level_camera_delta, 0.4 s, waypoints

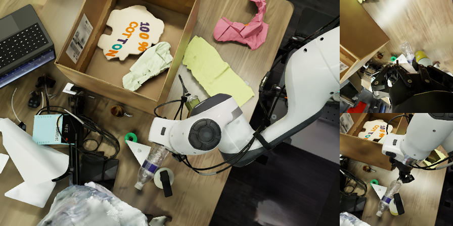R -7 941 100, -26 96 7, 47 19 -86, 52. Camera 1153, 1 98 20, 100 -1 0

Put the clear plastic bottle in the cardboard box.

R517584481517442497501
